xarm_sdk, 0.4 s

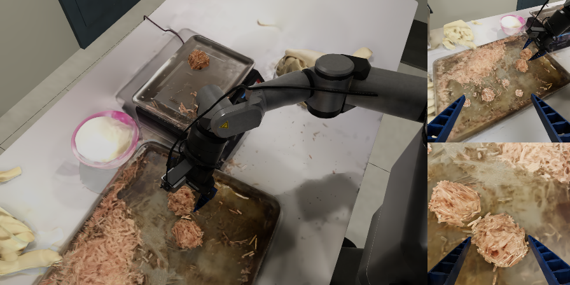R 484 126 17, 9 50 -86, 99 -16 1, 88. L 243 414 269, 75 -31 -58, -37 -93 1, 101. Camera 288 341 770, 24 -46 -86, -87 -48 2
right.set_servo_cartesian([484.5, 125.8, 16.5, 179.5, -30.5, 80.9])
right.set_gripper_position(737)
left.set_servo_cartesian([243.3, 413.6, 269.0, 179.5, -54.2, -21.6])
left.set_gripper_position(850)

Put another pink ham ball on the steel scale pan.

right.set_servo_cartesian([483.6, 125.8, 14.6, 179.9, -30.1, 81.0])
right.set_gripper_position(657)
